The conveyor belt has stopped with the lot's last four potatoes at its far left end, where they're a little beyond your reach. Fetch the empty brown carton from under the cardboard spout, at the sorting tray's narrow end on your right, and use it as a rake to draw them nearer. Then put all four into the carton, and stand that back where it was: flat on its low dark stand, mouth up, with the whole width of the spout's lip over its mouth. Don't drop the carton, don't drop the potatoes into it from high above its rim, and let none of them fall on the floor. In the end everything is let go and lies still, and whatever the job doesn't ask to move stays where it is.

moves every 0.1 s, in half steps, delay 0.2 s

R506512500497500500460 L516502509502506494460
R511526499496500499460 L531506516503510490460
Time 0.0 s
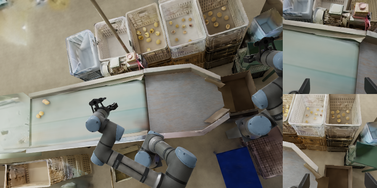C570 R583795372487586550597500525088 L365797307485588546595500531088

R527560496487502497460 L578506541512526474460
R539592497481502494490 L620504560520538462490
R555630494474502494464 L677482585535552441466
R567658492467504493480 L724460604549562424483
R576678491462504492495 L740420610563560414500
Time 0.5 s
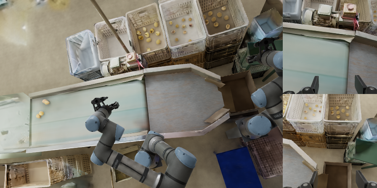C570 R587803372488589545597500525050 L375798312501586551597487520048

R583690489460504492500 L740386610572556406500
R586696489460504492500 L705348604579540404500
R587698487460504492500 L670322600582524404500
R587700487460504492500 L613308596582504407500
R587700487460504492500 L564302594579486410500
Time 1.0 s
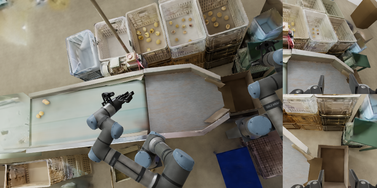C570 R598830371493596527597500523045 L410784328553551568581444479045

R588700486457504492500 L503316592571466416500
R588700486457504492500 L456330589563450420500
R587700485457504492500 L403366583551434428500
R587700485458504491500 L366398577539420433500
R587700485458504491500 L330450563521408442500
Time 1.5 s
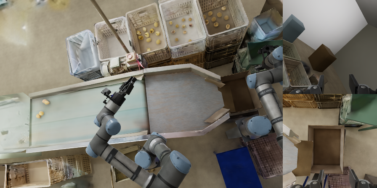C570 R611860369498600505598501521045 L416756342554495584554425461045

R588700486458504491500 L308492552507400448500
R583698486462504492500 L295548527487394460500
R577698487464504493500 L289590507472390465500
R562694489471502494500 L295636472451390477500
R547692491477502496500 L303670442436392482500
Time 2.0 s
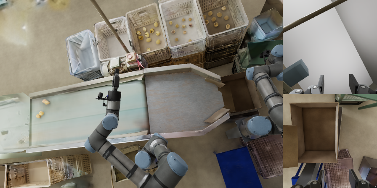C570 R624889368503599484598500518045 L390751351504479598546414479045

R532690493484502497500 L326696399416396491500
R519688493491502498500 L346712363402402495500
R511688493 L376712315385410502500
R507686495 L402706279373418507500
R504686495 L431678242359430511500
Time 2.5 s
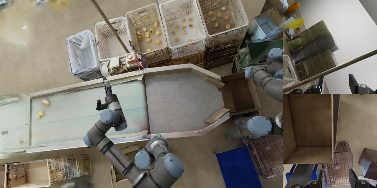C570 R630918367504597475598500517045 L362778339451516586535414536045

R503684497 L453652213348440515500
R501672496 L475604221355454513500
R500662497 L491564240365466511500
R500630500 L499530294393478508500
R500602500 L502508344418486506500
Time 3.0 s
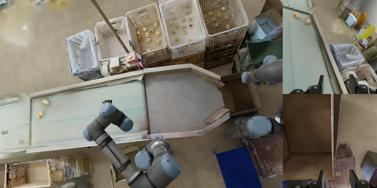C570 R630945366505597474599500517045 L353802301427558535516465592045

R500566500 L502498399446492504500
R500540500 L501496440469496502500
R502522501 L500496469483498501500
R502510501 L500498487492500501500
R500506503 L500500494
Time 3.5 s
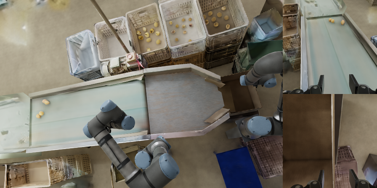C570 R630957366505597474599500517045 L354803282424564510511498599045

hold
hold
hold
hold
hold
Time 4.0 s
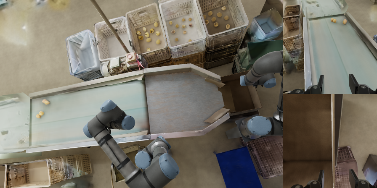C570 R630958366505597474599500517045 L354803281424564509511500599045

R500506500
R500514500
R499538502
R499560502500498500500
R497582503
R496600502
R496604502
R497606500
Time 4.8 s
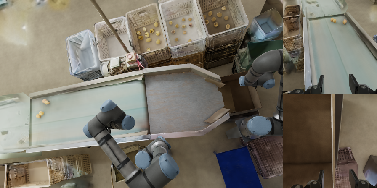C570 R630965367505597474599500517045 L354803281424564509511500599045

R497600500
R498596499
R498588499
R498580499
R498566499
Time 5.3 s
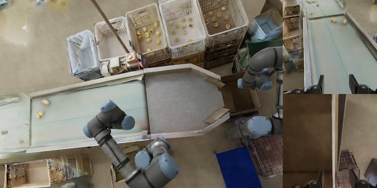C570 R630981367505597474598500517045 L354803281424564509511500599045

R498554499
R500536500499498502460
R500522500499498502460
R500512500499498502460
R498504499
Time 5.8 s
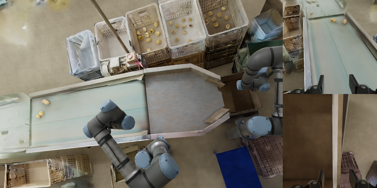C570 R630989367505597474598500518045 L354803281424564509511500599045

R500500497500500500464
R500498497500500500479
R500496497500500500494
R498496499500500500495
R498496499500500500495
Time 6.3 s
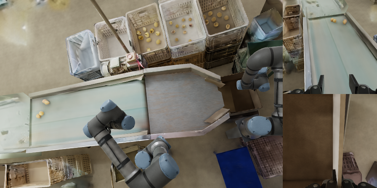C570 R630990367505596474598500518006 L354803281424564509511500599045

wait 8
R502496501
R502492501
R513486503500500503495
R524480502
R547478503499500504495
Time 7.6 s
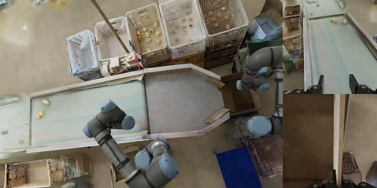C570 R629988367505597474598500518006 L354803281424564509511500599045

R567476507
R592480510
R612484514
R616488512
R612492511
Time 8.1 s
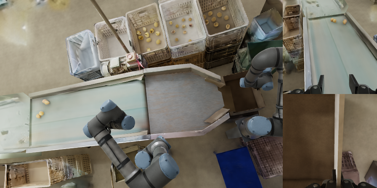C570 R638985368503596474598502518006 L354803281424564509511500599045

R593494508
R573496507
R549498505
R529498503
R517500501
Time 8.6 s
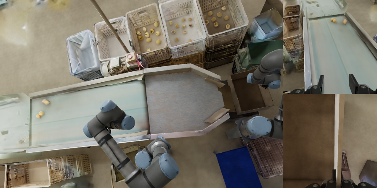C570 R652984369503596474598502518006 L354803281424564509511500599045

R510500501
R506500500
hold
hold
hold
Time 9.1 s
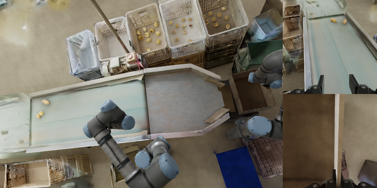C570 R654984369503596474598502518006 L354803281424564509511500599045

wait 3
R499484502
R499468502
R500422500
R500380497500500503495
R500330497
R501292496
R501266496
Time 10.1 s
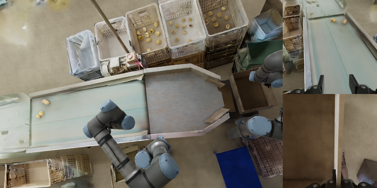C570 R655974370502597474598502518006 L354803281424564509511500599045

R501252496
R500244494
R499242492
R489242488
R482244484499502502495
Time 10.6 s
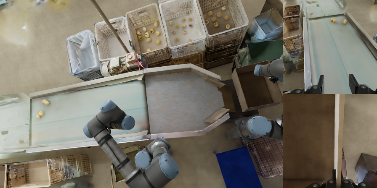C570 R655938370502597474598503518006 L354803281424564509511500599045

R459248478499506504495
R440254472499508507495
R415262467499512507495
R396272461498512509495
R368302458498514509495 L503502500500500497500
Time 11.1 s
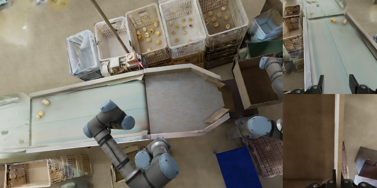C570 R650900368499596474599505516006 L354803281424564509511500599045

R345330454499512507495 L507504501
R312372452499512507495 L514510502499500492500
R288406450500510506495 L521518503499500489500
R267436446499510504495 L530526505497502485500
R256454447499508504495 L536532504497502482500
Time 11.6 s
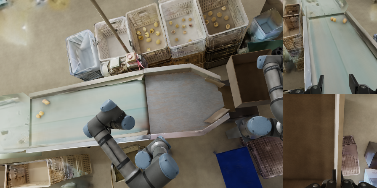C570 R628873362494596474599509510006 L355804281425566509511500599045

R249464446499508504495 L541534504497502479500
R247468445499508504495 L544538504497502479500
R246470443499508504495 L547540503497502476500
R246470443499508504495 L547540503497502476500
R245470445499508504495 L547540503497502476500
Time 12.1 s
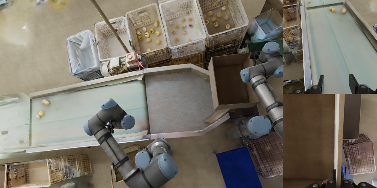C570 R591867355491596474599511505006 L360809282432573509512500599045

R243470444499508504495 L549540505497502476500
R243470444499508504495 L549540505497502476500
R243470444499508504495 L549542505497502476500
R240468447499508504495 L549542505497502476500
R240470447499508504495 L547542503497502476500
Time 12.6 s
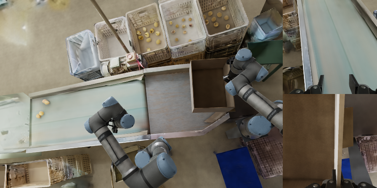C570 R553862348488596475599513501006 L367815283441581508513500599045

R239472445499508504495 L547540503495502478500
R239474445499508504495 L547540503495502478500
R239478445499508504495 L547540503495502478500
R239482445497508503495 L549540505497502476500
R239488448499508502495 L546538505497502476500
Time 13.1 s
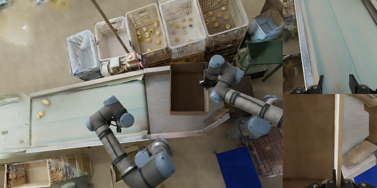C570 R514858341485596475599515497006 L374820283451587507515500599045

R239492448499508502495 L541536504497502479500
R238496450500510500495 L534528503497502482500
R238498450500510500495 L527522502498502487500
R238500450500510500495 L518516500498502490500
R238500450500510500495 L511510499
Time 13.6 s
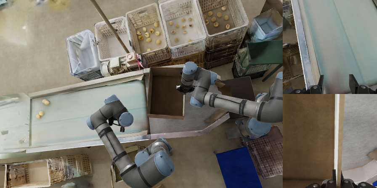C570 R476856334483595476598516492006 L380825284461592507516500599045

R238500450500510500495 L506506500
R239500451500510500495 L503504500
R255502454500510500495
R274504457498508499495
R317504465498506499495
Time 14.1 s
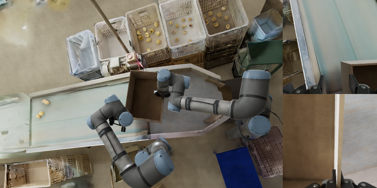C570 R437855327482595477598516487006 L382826284463593506516500599045

R359504471
R406504480
R445504487
R470506492
R485506495
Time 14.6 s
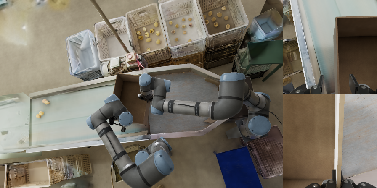C570 R414855323481595477598515485006 L382827284464593506516500599045

R493506496
R495504496
R497504497
hold
hold
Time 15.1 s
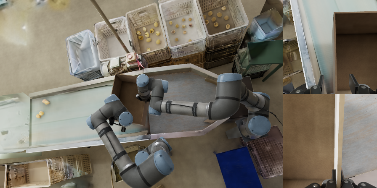C570 R412855322481595477598515485006 L382827284464593506516500599045

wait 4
L497516500
L493532502
L486556504499498502500
L480576504
L475588505
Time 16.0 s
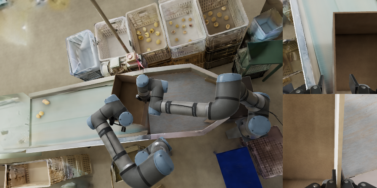C570 R412855322482595477598515485006 L381829284463593506516500599045

L472594505
L469592505
L468590504
L471580504
L473572504
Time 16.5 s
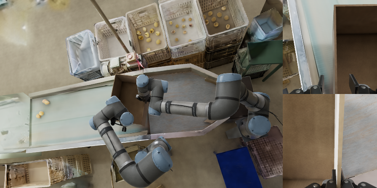C570 R412856322482595477598515485006 L377842285463593506515500599045

L479554503500500500460
L486540501500500500460
L492526501500500500460
L494516500
L497510500500500500466
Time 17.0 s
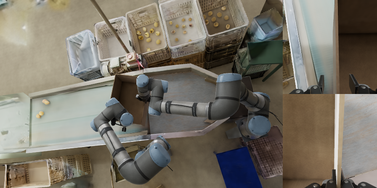C570 R412855322482595477598515485006 L374850286462592506515500599035

L500506500500500500482
L500504500500500500495
L500502500500500500495
L501502498500500500495
hold
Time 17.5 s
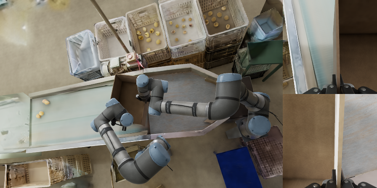C570 R412855322482595477598515485006 L373851286462592506515500599005

R500500500500502500540
R500500500500502500540
R501488498500502500540
R503476497500500500540
R508442491500500500536
R510412488500500500521
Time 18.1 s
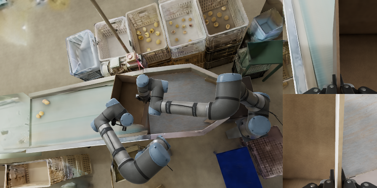C570 R412855322481595477597515484028 L374852286462592506515500599006

R513386485500500500506 L493498502
R516370482 L486496501
R514384483 L456490502499500507495
R512404486 L428486504498500512495
R508434491 L381476506499502520495
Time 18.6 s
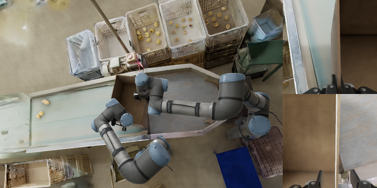C570 R413840320481595477597516484049 L373851286462592506515500599006

R505460494 L346468508498502527495
R504480495 L312460508495502533495
R503490497 L289454507494502537495
R501496498 L274448506493502542495
L265444504492502543495
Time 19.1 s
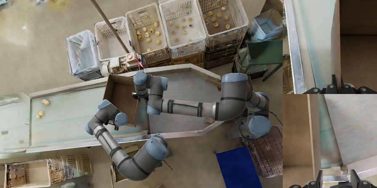C570 R414832319481595477597516484049 L352847287451587505516503599006

L262440504492504546495
L261438506489504546495
L259436508488506548495
L260434510487508549495
L261434512484510549495
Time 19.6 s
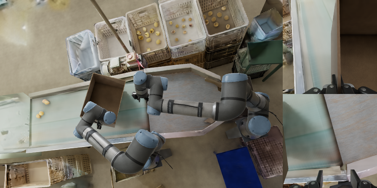C570 R414831319481595477597515484049 L318838288432574503517511598006

L261432514481512550495
L263432519478512550495
L262430523476514550495
L264430530471516552495
L266430534469518552495
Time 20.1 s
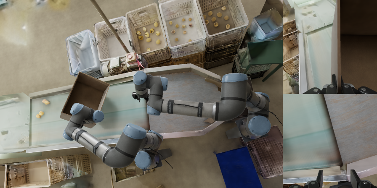C570 R414831319481595477597515484049 L282828291416554502518524595006

L266432540465518554495
L267434545460518556495
L269438552455518556495
L269440558451518558495
L272446563447518560495
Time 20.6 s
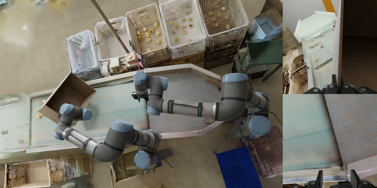C570 R414831319481595477597516484049 L247818297405530503517545587006

L273450569442516561495
L276458572438514560495
L279466574435510563495
L286480575433506563495
L292490577431504565495
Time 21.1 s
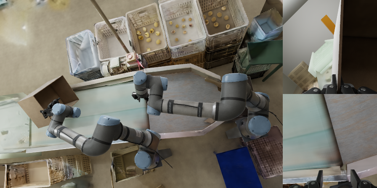C570 R414832319481595477597515484049 L213810307400501508506572569006

L302506575431500565495
L310520574431496565495
L324538568433492566495
L335554564433488566495
L353574556434486568495
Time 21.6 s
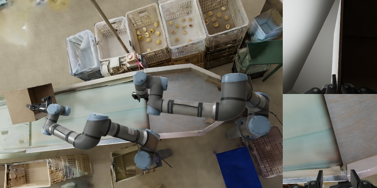C570 R414832319481595477598515484049 L183810318405472514479589540006

L369588549437484567495
L394594538444484563495
L414594529452484556495
L439580522464486545495
L457566513473488535495
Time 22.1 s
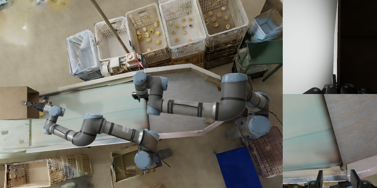C570 R414832319481595477598515484049 L162821326418447521448585508006

L475546508482492524495
L486530504490496515495
L494518500495498509495
L497510500
L498506499
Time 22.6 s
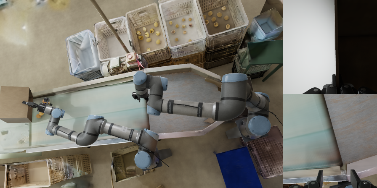C570 R414832319481595477598515484049 L157829328425438524436576496006

L498504499
hold
hold
hold
hold
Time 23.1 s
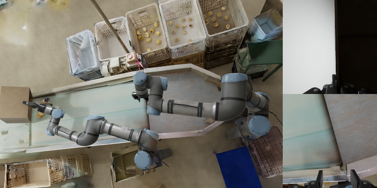C570 R414832319481595477598515484049 L157830328426437524435576496006

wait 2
L500506500
L500514500
L501536498
L501558498
L507576498
L513586498
L531576498
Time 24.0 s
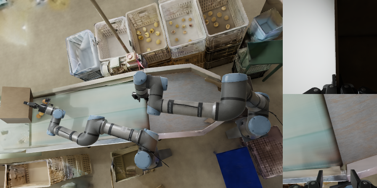C570 R414832319481595477598515484049 L157834328426437524435575496006

L548564499
L570542502
L590512503
L607500504
L622494505
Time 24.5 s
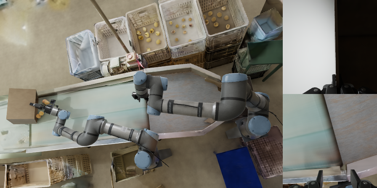C570 R414832319481595477598515484049 L163845328426438525435576496006

L639488506
L654486505
L666484505
L676482506
L682482506
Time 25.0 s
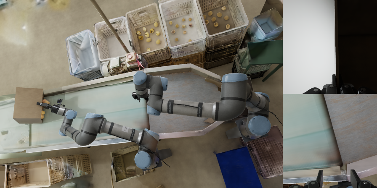C570 R414832319481595477598515484049 L182844328426438524435576496006

L686482507
L686482507
L686482507
L686482507
L686482507
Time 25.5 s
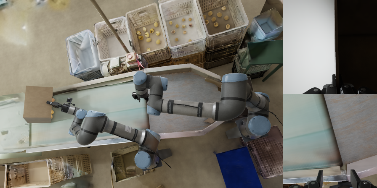C570 R414832319481595477598515484049 L209843329426438524435576496005

L686482507
L686482507
L688482505
L686482504
L686482504
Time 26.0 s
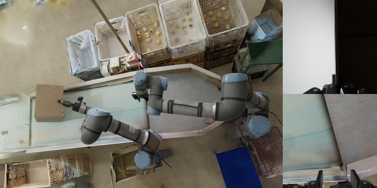C570 R414832319481595477598515484049 L237841330426438525435576496005

L685482505
L685484505
L685484505
L685484505
L685484505500502500495
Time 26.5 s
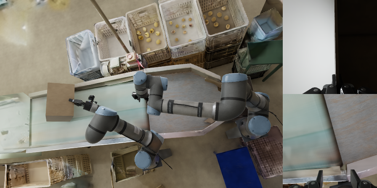C570 R414832319481595477598515484049 L264839331426438524435576496005

L685484505
L685484505
L676486503
L668486504
L648488503
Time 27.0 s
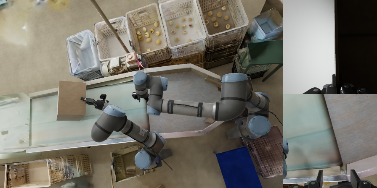C570 R414832319481595477598515484049 L291837332426438525435576496005

L632488502
L611490503
L595490502
L572492501
L555494500
